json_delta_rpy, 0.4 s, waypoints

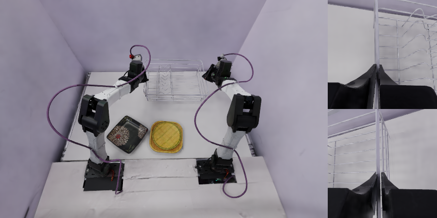R 552 -309 165, 86 18 -47, -4 -91 -42, 6. L 544 90 171, 86 -16 -48, -4 -96 27, 4. Camera -123 1 852, 52 -3 -85, -3 -100 2

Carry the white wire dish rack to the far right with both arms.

{"right": {"position": {"x": 3.2, "y": -83.4, "z": -22.8}, "rotation": {"roll": 0.4, "pitch": 0.9, "yaw": 2.5}, "grip": 0.00}, "left": {"position": {"x": -5.5, "y": -85.1, "z": -31.5}, "rotation": {"roll": 1.6, "pitch": 1.5, "yaw": 2.9}, "grip": 0.00}}
